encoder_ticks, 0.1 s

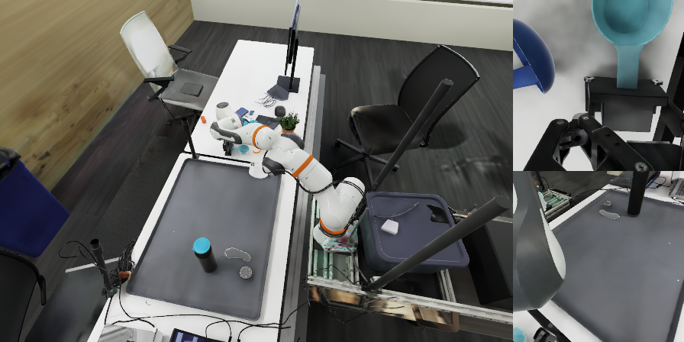R joints -27 67 -19 -47 20 112 -49, 641 -460 26, -3 1 -100, -10 100 1, 75. Camera 261 591 1258, 11 -59 -80, -98 -19 1
1746,2808,1830,1508,2271,3328,1492,75

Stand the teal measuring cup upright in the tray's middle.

1746,2804,1833,1491,2276,3360,1480,75
